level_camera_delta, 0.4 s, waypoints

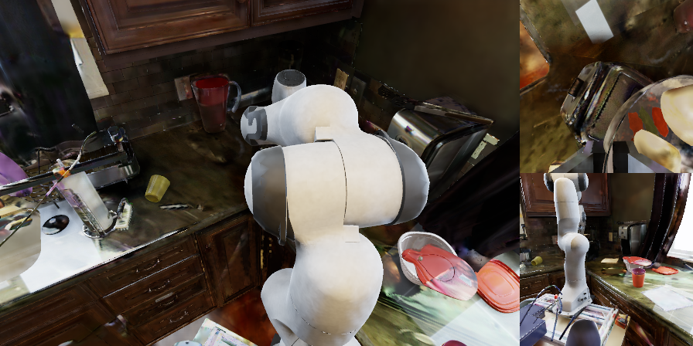R 81 583 756, 1 93 36, 0 -36 93, 4. Camera 846, 0 70 71, 100 -1 0

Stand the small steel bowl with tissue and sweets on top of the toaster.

R493524501498499498496
